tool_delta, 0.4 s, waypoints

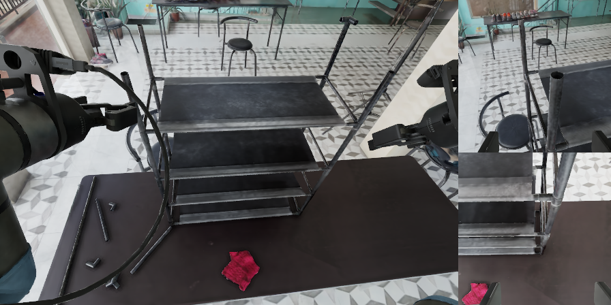R 374 345 342, -5 89 46, 99 0 11, 88. L -209 275 350, 10 44 89, 99 1 -11, 88. Camera 945, 4 75 66, 100 -6 0

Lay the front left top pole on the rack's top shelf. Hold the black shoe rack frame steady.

L502512498499502500500
